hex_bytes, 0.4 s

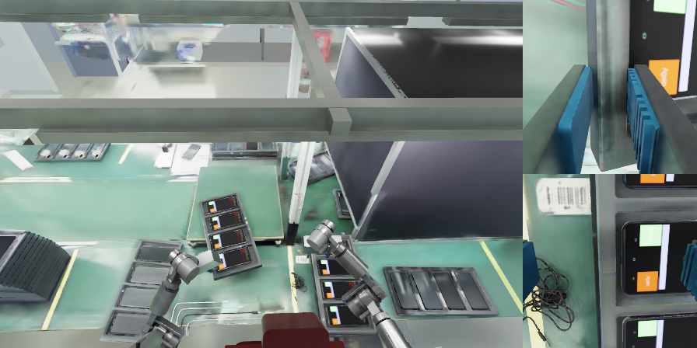R 262 1081 556, 6 99 16, 100 -6 -1, 74. L -184 1098 499, 26 92 29, 90 -34 28, 18. Camera 1220, 1 72 69, 100 -2 0

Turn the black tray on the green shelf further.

80080080080080080000476F8E283A84187D69CFFF
